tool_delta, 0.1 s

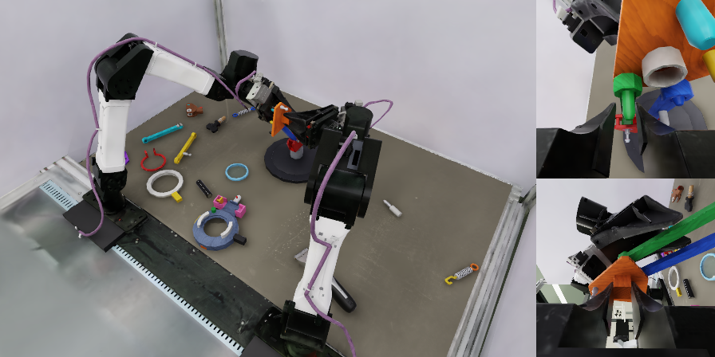R 53 548 720, -66 0 76, 0 100 0, 21. L 66 598 783, 85 19 -49, -50 55 -67, 26. Camera 776, 0 73 68, 100 1 0

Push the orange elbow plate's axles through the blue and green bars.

R503499497500500499479 L499500498500499500499
